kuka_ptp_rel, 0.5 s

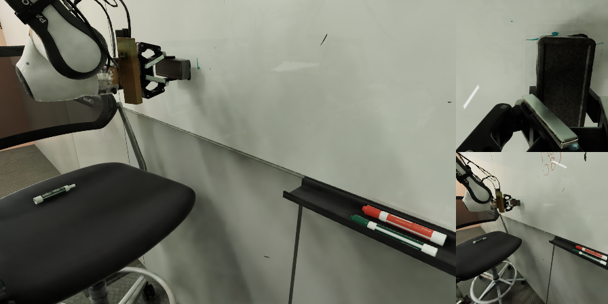R joints 54 30 -28 -115 -133 125 75, 725 225 226, 99 -16 2, 2 0 -100, 50. Camera 169 -377 305, 75 55 -38, 59 -81 0

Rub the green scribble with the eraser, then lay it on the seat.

PTP_REL {A1 -0.11, A2 0.04, A3 0.03, A4 0.13, A5 -0.05, A6 0.08, A7 -0.02}
GRIP(9.9)
